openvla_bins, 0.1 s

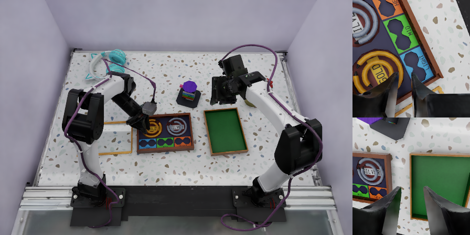R 163 -65 967, -25 3 97, 97 0 25, 37. L -121 48 988, 67 67 33, -37 68 -63, 18. Camera 964, 1 -48 -88

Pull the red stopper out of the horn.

135 125 126 130 133 134 113 129 127 127 129 129 127 52
